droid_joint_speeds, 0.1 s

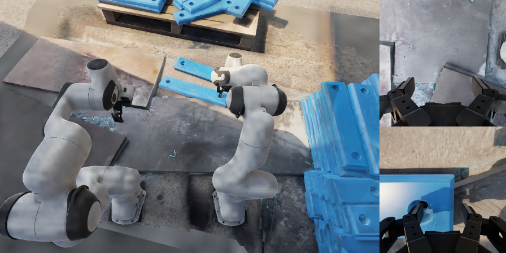R joints -6 38 6 -100 -5 130 -23, 630 -293 41, -14 0 -99, -36 -93 5, 58. L joints -1 -41 0 -153 1 111 46, 329 274 311, 0 1 -100, -100 3 0, 85. Camera -172 -43 1160, 45 -1 -89, 1 -100 2

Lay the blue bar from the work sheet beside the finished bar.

[-0.01, -0.01, 0.01, -0.01, 0.01, 0.00, -0.01, 0.37, 0.00, 0.00, 0.00, 0.00, 0.00, 0.00, 0.00, 0.00]
